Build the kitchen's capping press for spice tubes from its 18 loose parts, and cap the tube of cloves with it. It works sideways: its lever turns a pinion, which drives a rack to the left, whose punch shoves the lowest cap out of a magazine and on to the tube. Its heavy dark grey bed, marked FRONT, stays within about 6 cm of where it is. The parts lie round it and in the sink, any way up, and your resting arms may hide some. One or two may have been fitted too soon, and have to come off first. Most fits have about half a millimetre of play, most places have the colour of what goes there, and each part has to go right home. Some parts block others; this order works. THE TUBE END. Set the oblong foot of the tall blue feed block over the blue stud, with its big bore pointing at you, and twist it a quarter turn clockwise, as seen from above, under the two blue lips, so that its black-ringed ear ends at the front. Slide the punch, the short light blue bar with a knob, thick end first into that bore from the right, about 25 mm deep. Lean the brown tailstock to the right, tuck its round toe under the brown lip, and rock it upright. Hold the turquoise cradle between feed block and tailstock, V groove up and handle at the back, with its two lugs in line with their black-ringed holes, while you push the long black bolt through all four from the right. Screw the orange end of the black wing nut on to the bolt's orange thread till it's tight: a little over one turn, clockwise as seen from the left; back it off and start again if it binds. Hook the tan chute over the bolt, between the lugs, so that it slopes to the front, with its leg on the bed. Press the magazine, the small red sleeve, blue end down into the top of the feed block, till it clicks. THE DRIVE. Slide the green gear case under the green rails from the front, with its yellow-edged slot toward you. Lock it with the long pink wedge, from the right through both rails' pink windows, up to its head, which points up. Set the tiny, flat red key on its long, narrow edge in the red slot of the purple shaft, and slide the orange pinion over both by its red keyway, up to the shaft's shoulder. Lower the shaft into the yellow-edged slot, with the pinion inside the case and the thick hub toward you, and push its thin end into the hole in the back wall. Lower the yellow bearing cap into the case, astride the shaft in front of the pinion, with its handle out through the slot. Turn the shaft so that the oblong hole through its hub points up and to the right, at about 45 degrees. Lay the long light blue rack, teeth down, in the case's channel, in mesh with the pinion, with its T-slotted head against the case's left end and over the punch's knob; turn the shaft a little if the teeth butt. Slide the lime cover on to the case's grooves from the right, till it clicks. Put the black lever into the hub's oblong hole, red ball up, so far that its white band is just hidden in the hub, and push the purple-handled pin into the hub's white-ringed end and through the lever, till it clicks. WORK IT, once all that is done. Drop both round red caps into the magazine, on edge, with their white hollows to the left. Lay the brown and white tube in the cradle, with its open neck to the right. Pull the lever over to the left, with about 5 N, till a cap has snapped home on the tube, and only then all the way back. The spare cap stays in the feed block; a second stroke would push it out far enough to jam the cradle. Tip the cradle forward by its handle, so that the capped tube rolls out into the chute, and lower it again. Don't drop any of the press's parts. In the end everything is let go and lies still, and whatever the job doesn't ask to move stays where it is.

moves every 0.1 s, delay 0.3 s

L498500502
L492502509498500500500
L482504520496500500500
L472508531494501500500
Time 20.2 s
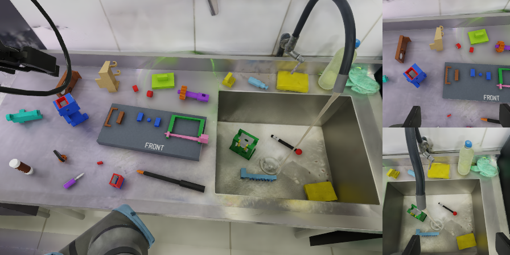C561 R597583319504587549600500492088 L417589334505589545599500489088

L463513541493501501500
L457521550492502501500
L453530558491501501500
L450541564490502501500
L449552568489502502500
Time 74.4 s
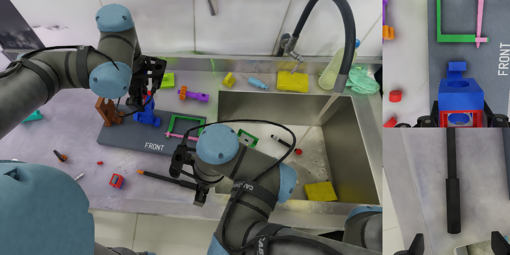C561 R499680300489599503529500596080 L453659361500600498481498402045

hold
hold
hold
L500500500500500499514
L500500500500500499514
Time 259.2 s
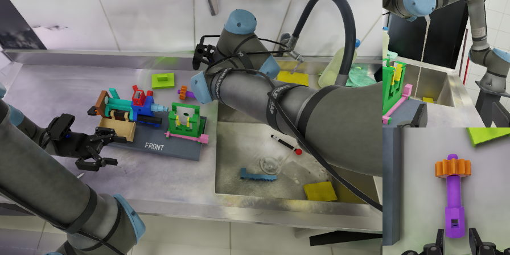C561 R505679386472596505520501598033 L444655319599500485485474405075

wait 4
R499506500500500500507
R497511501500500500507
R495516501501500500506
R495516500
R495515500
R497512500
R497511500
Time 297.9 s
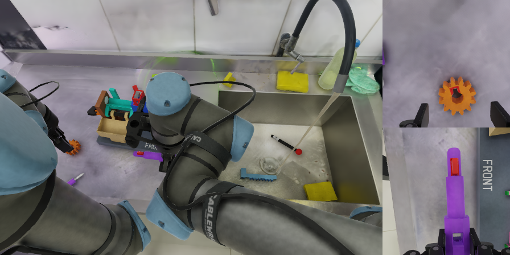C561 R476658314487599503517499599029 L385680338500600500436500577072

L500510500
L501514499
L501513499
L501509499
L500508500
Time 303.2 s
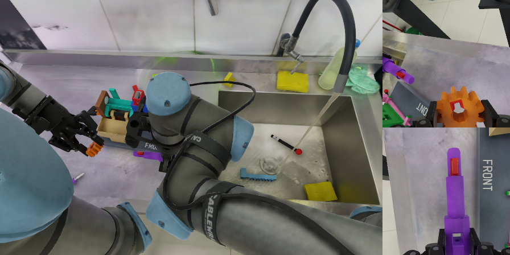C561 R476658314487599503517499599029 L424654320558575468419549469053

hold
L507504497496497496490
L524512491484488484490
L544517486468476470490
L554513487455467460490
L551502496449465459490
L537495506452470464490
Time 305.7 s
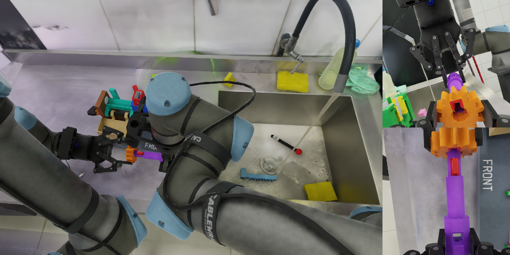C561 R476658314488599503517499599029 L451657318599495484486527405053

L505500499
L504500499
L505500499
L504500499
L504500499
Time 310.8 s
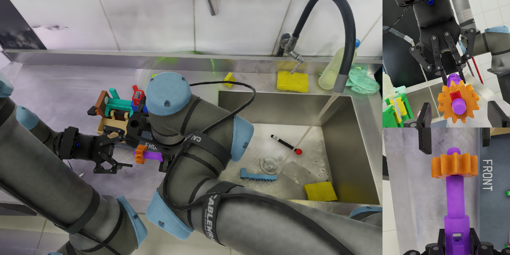C561 R476658314487599503517499599029 L452657317598495483485527405067

L497500500
L497500500
L498500501
hold
hold
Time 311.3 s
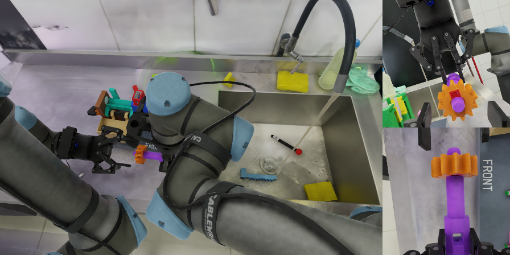C561 R476658314487599503517499599029 L450657318598495483485527405067

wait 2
R502488499501505503490
R506463496501516511490
R512440492501526518490
R512444492500524518490
R508470495500513510490
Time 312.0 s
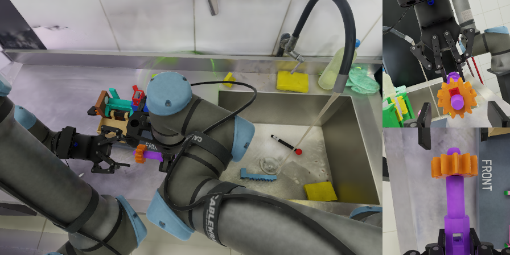C561 R477654313484599505523499597029 L450657318598495483485527405067

R503492499500503503490
hold
hold
hold
hold
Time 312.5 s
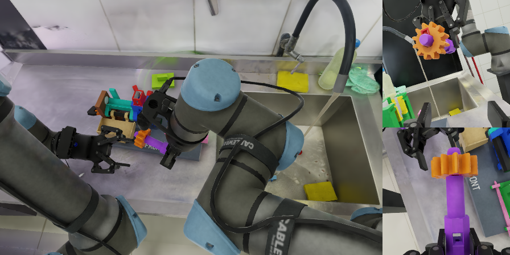C561 R480640311470595510542504591029 L450657318598495483485527405067

R500500501499502500490
R498502503499505502490
R496505507498511504490
R494509511497516507490
R493511514495520509490
R493512516494524511490
R494513518493527513490
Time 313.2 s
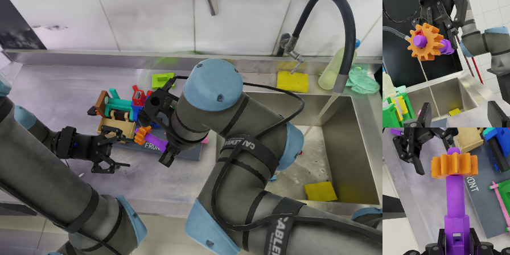C561 R479641313467594511549507587029 L450657318598495483485527405067

R496513519491529514490
R497513519490529515490
R499512518489530516490
R501511517488530517490
R504509516488529517490
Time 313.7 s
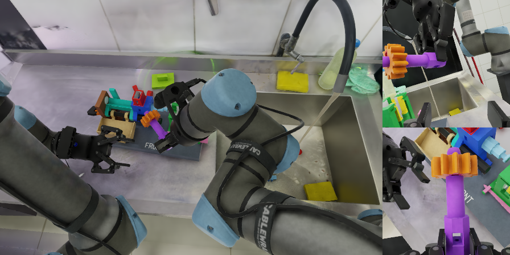C561 R476645320455588517575527560029 L450657318598495483485527405067

R505507515487526516490
R507506513488524516490
R507504511488521515490
R508504508490519513490
R507502506491515511490
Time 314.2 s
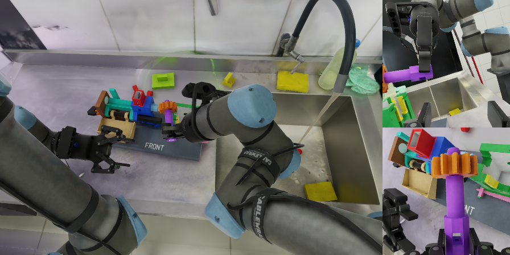C561 R477649329441577525581558512029 L450657318598495483485527405067

R506503504493511508490
R504502503496506505490
R502502501498503502490
hold
hold
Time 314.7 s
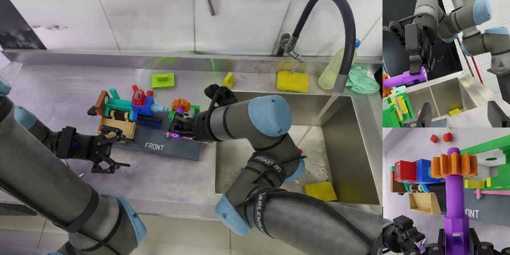C561 R480649331435570529570570487029 L450657318598495483485527405067

hold
hold
R500505500
R500508500
R500513500
R500515500
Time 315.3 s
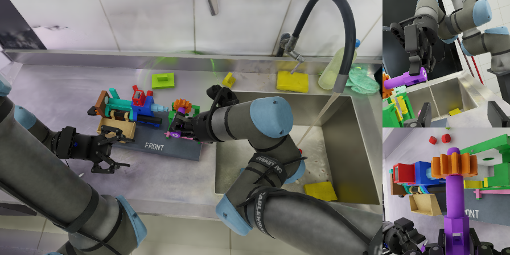C561 R480650331435570530569571485029 L450657318598495483485527405067

R500516500
R501516500
R501516500
R500517500
R500516500
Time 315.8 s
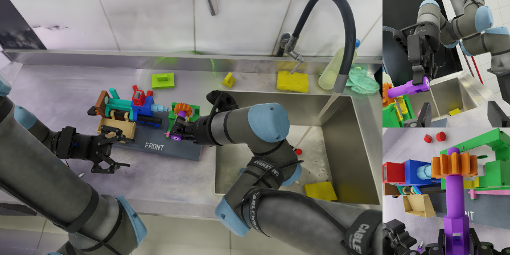C561 R480656331435570530569571485029 L450657318598495483485527405067

R500515499
R500510499
R500510500
R499510500
R500512500
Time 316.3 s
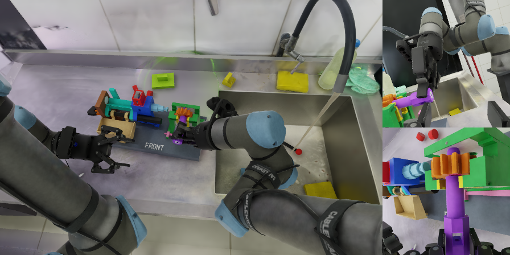C561 R481663331435570530569571485029 L450657318598495483485527405067

R500510499
R500507499
R500506500
R499506500
R499505500
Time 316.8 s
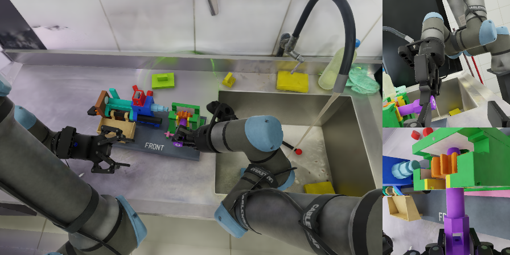C561 R481667331435570530569571485029 L450657318598495483485527405067

R500504500
R500504499
R500505499
R500505500
R500505501
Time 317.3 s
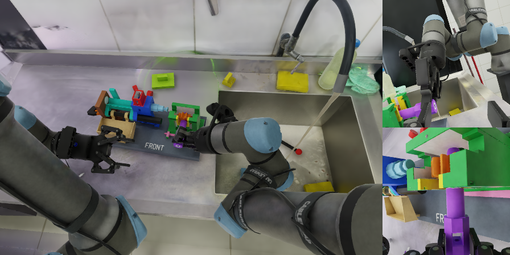C561 R480669332435570530569571485029 L450657318598495483485527405067

R500504501
R500502502
R500501503
R500501503
R500501503
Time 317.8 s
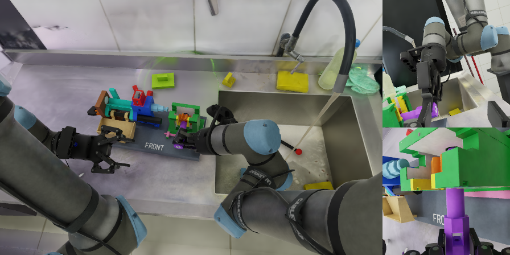C561 R481671332435570530569571486029 L450657318598495483485527405067

R500501502
R501500503
R501500503
R501500503
R500501502
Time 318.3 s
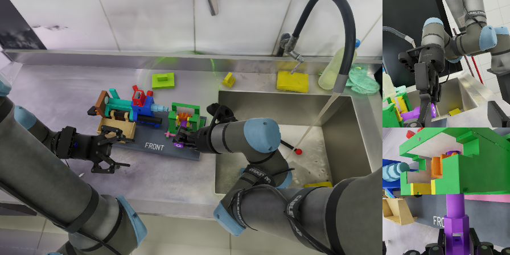C561 R481671333435570530569571486029 L450657318598495483485527405067

R500501502
R500501503
R500500503
R500500503
R500500502
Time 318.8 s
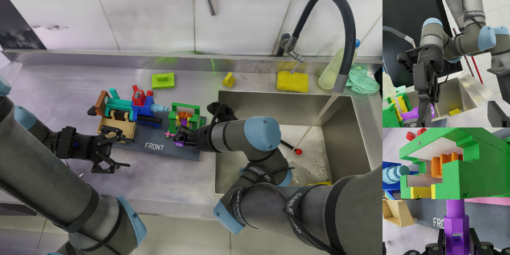C561 R481671334435570530569571485029 L450657318598495483485527405067

hold
hold
hold
hold
R500501501500500500514
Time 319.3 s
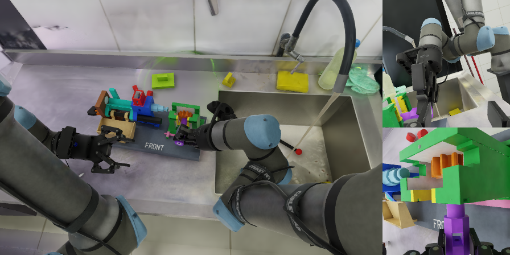C561 R481671335435570530569571485029 L450657318598495483485527405067

R500501501500500500514
R500500501500500500514
R500500501500500500507
hold
hold
hold
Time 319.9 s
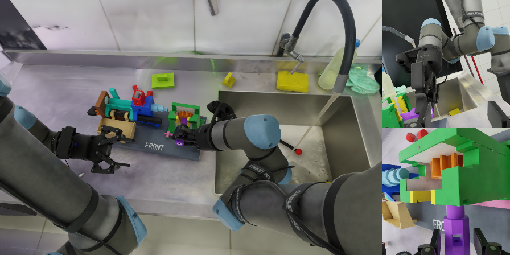C561 R481671335435570530569571485043 L450657318598495483485527405067

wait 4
R504496498
R508491496
R509490496
R509490496
R509490496
R509491496
R505495498
R502499499
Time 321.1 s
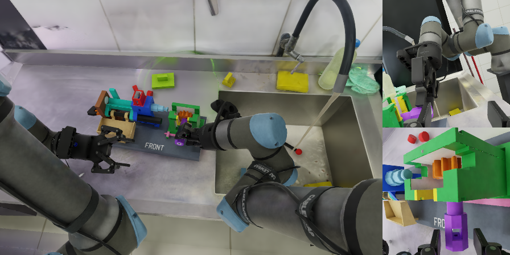C561 R484667333435570530569571485043 L450657318598495483485527405067

hold
hold
R501496500500500499500
R502489501500502497500
R504478502500504495500
R507468502500506494500
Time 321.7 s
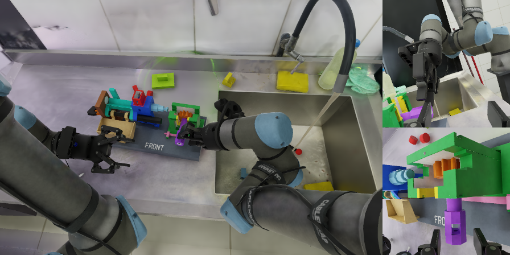C561 R486666333435570529569571485043 L450657318598495483485527405067

R512461501500506493500
R516459499500506492500
R518461496500506492500
R516468495501505493500
R512478496501504496500
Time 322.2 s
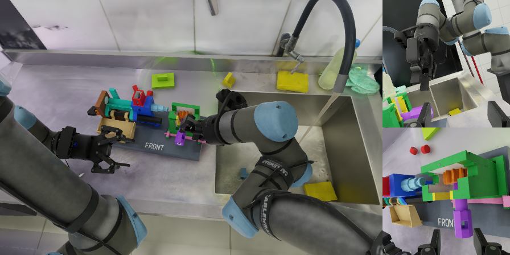C561 R490653333445576534575563479043 L450657318598495483485527405067

R505489499
R501497500
hold
hold
hold
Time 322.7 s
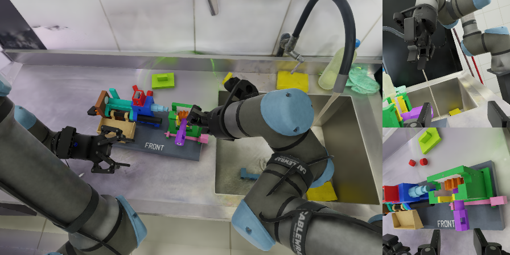C561 R495644332452579537577558476043 L450657318598495483485527405067

R500503509500501498500
R503510532500505492500
R510520565501511484500
R520531593501516476500
R532541609501518471500
R543547612500517469500
R552549606500515468500
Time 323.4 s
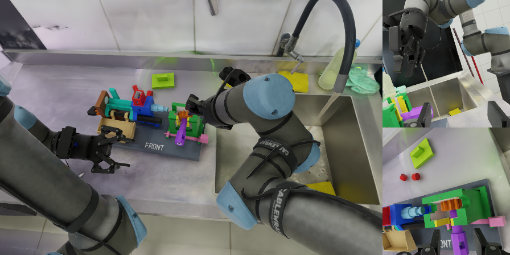C561 R497648346465584541582549469043 L450657318598495483485527405067

R554545591499513471500
R548538570498510476500
R533526543498506485500
R516513519499503493500
R505504505
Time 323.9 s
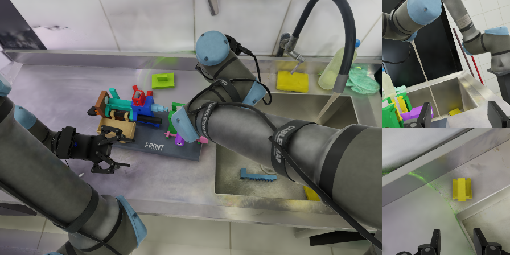C561 R519670395521588543585506447043 L450657318598495483485527405067

hold
hold
hold
hold
L490499505501500501500
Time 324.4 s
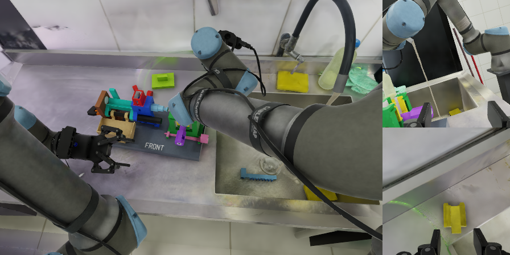C561 R523673400527587542584500445043 L450657318598495483485527405067

L464498519
L430495536501500503500
L404492545500500504500
L397489542500500505500
L408489531500499504500
L437492518
L470496507
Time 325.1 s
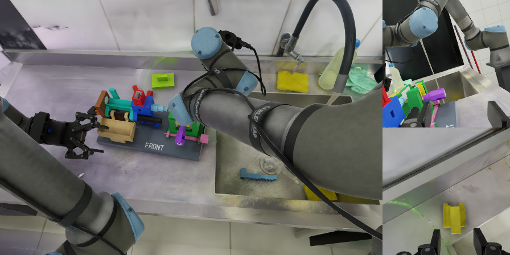C561 R523673400527587541584500445043 L420654332599500483484527405067

L493499502
hold
hold
hold
R501505502500499500489
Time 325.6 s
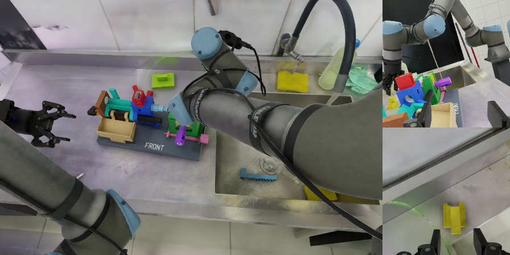C561 R523673400527587541584500445043 L404652337599502484484527405067

R503510504500499499489
R503509504500499500490
R503510503
R502509504
R503512504
R503510505
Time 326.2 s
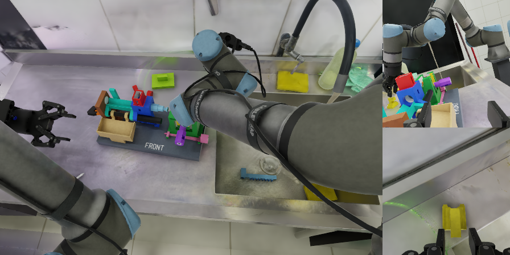C561 R524675401527587542584500446032 L404652337599502484484527405067

R502507504
R501506503
R501506503
R501506502
R501504502
